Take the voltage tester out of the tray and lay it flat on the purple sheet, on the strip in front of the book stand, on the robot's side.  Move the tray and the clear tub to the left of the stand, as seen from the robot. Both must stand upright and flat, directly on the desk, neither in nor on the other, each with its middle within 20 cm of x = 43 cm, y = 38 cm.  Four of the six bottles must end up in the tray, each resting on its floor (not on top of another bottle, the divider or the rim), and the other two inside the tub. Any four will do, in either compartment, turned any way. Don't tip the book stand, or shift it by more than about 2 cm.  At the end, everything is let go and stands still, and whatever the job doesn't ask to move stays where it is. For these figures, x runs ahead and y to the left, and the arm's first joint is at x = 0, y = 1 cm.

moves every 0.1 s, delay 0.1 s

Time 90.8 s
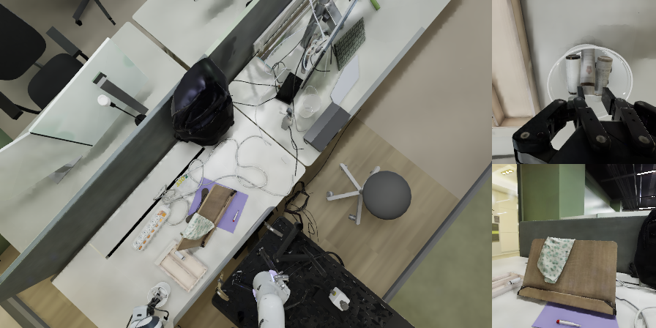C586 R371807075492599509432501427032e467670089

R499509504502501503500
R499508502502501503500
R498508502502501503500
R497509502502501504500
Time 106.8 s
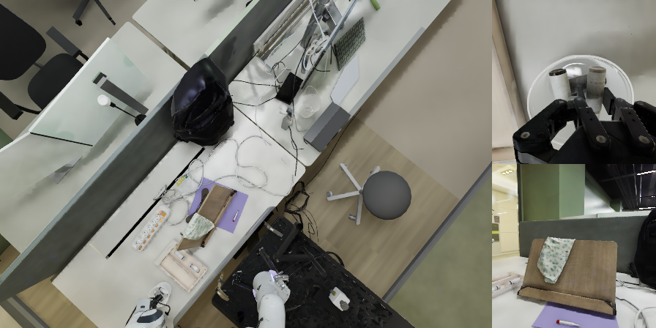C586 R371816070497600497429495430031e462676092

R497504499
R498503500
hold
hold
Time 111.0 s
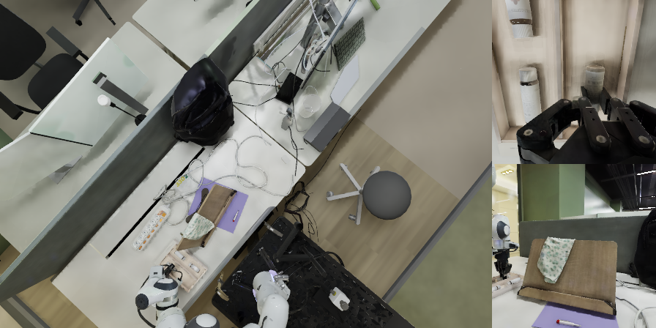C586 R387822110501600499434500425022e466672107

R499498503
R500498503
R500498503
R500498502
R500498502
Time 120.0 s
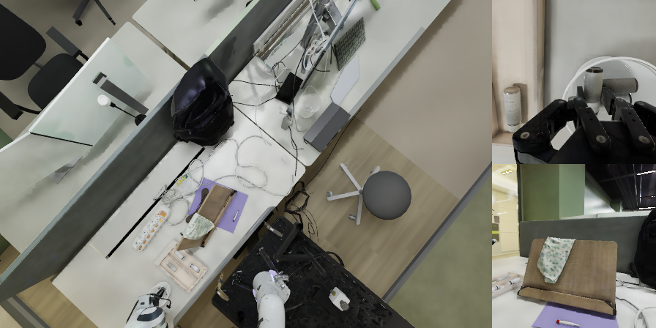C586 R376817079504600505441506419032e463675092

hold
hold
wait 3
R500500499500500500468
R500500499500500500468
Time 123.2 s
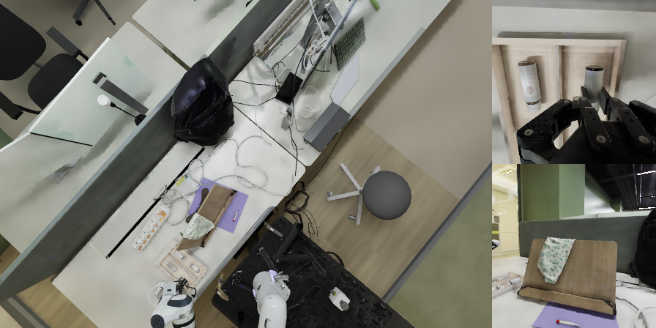C586 R407817092501600500435500424022e476661098

R503507503
R502506502
R501507502
R501508503
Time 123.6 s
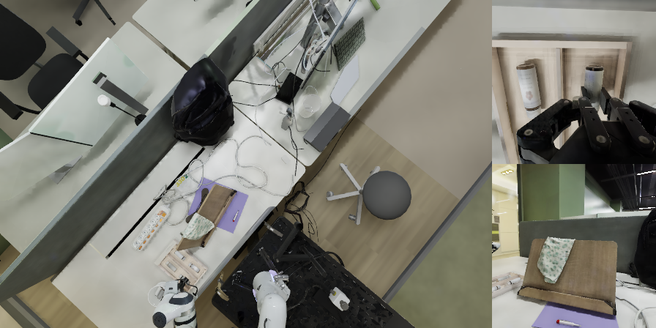C586 R408820092501600499434500424022e474662099

R500507503
R499504503
R499502503
R499500503
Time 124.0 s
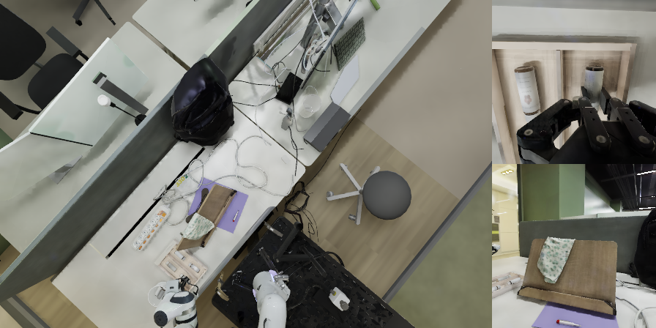C586 R408822092501600499435500424022e473663098

R499500503
R499500503
R500501503
R500501502
hold
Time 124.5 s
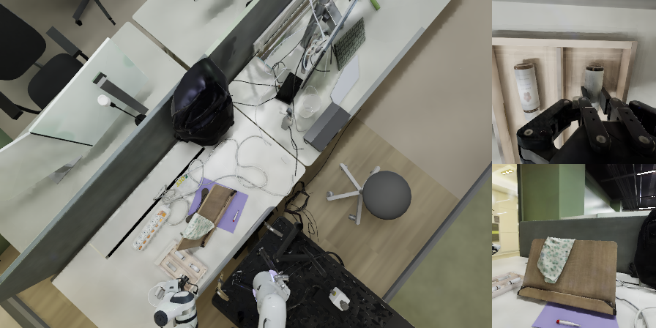C586 R408822093500600500436500423022e473663098

hold
hold
hold
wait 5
R502500500500500500514
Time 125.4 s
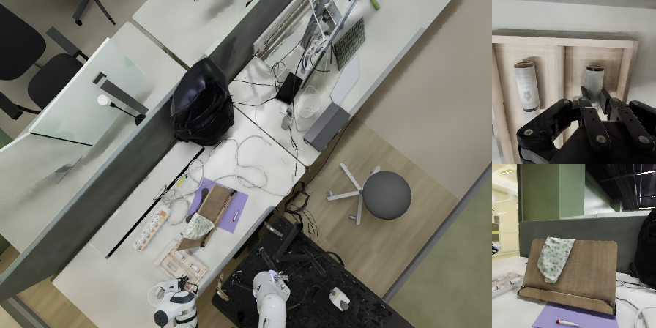C586 R408822093500600500436500423022e473663098

R502499500500500499510
R502499500500500499510
R501497500
R499493498
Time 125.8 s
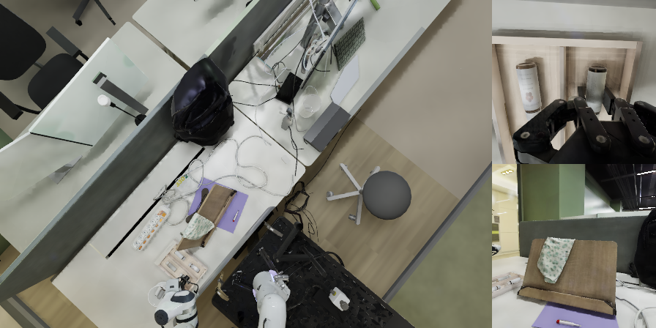C586 R408823093500600500436500423032e472664098

R499489498
R499476497
R499463497
R498450498
R500441498
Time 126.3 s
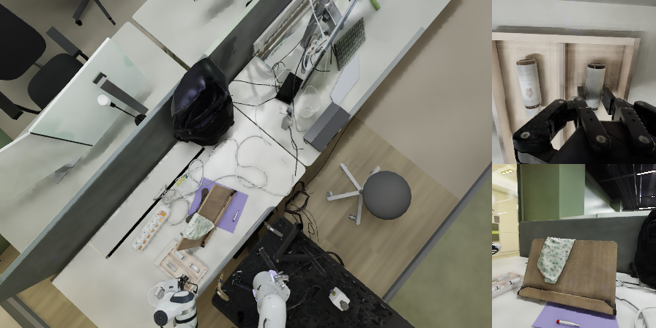C586 R407820094499600500436500423032e474662098

R499437498
R498437500
R495439501
R491442502
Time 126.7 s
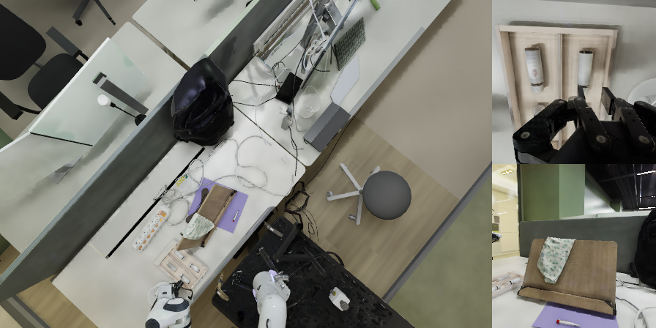C586 R404806094499600500436499423032e482655097

R485446503
R480448503
R471446505
R464442506
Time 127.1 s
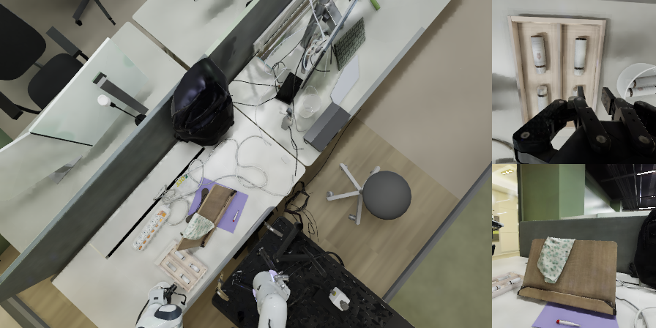C586 R399793096499600501436500423032e489651097

R472455504
R483469500
R495483497
R502490495
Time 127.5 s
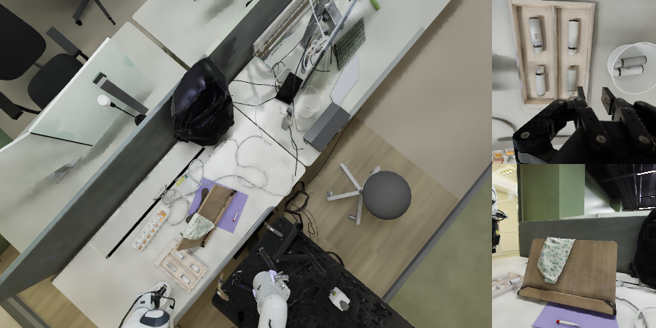C586 R390782099498600501436500423032e490650097

R503492494
R501492495
R500493498
R501494500
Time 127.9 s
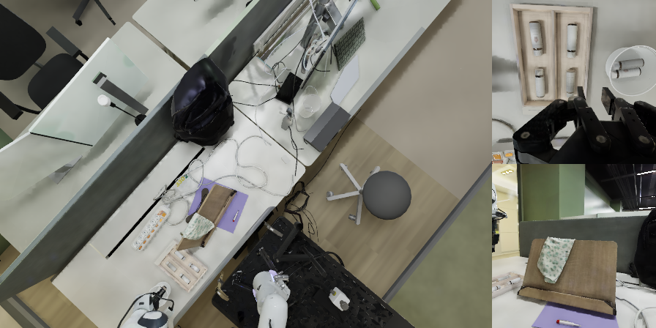C586 R390781098501600500436500423032e490650097

R501497501
R502498500
hold
hold
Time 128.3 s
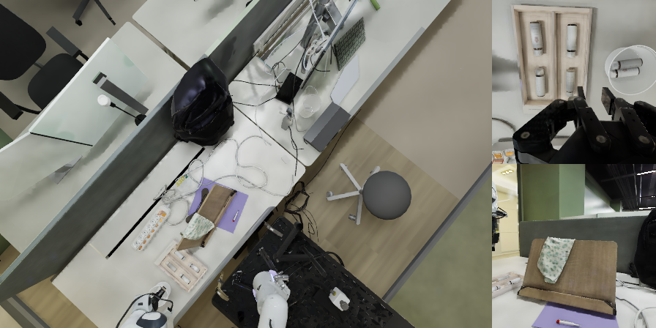C586 R390780098501600500436500423032e490650098

hold
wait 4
R501501500500500501540
R501500500500500501540
R500500500500500501540
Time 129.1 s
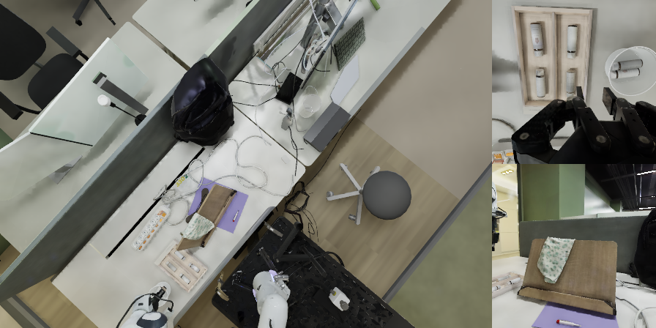C586 R391780098501600500436500423039e491650098

R499500500500500501540
R498500500500500501535
R498501500500500501526
R498501500500500501517
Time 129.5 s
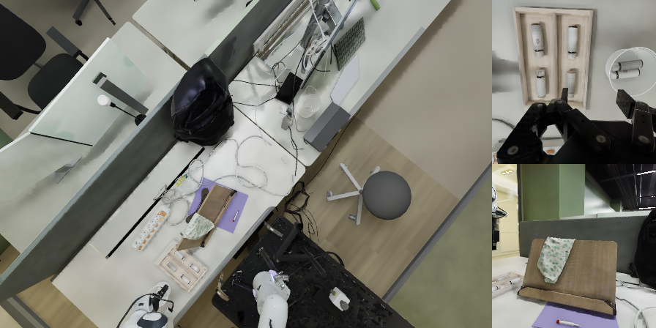C586 R391779098501600500436500423071e491650097

R498501500500500501508
hold
hold
hold
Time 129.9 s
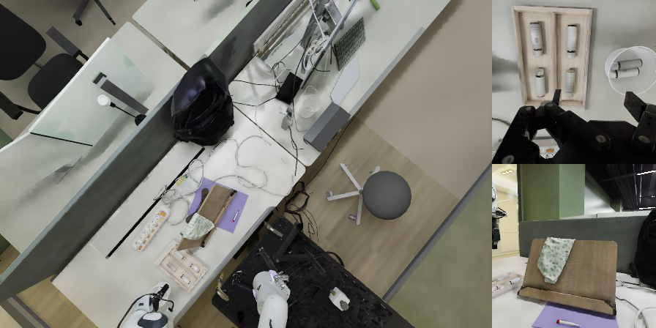C586 R391780098500600500436500423088e491650097

hold
hold
hold
hold
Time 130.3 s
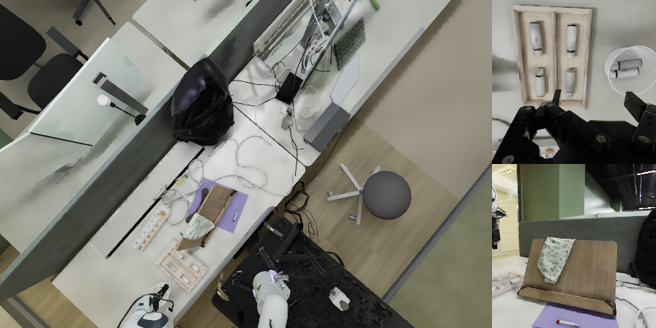C586 R391780098500600500436500423088e491650097

hold
hold
hold
hold
